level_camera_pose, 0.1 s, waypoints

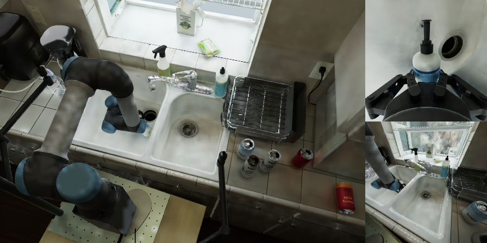R -260 1412 789, 42 91 -2, 61 -26 75, 57. Camera 1210, 0 86 50, 100 0 0
R435853447542591498561474575057

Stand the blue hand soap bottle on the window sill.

R435837448542591498560474576040
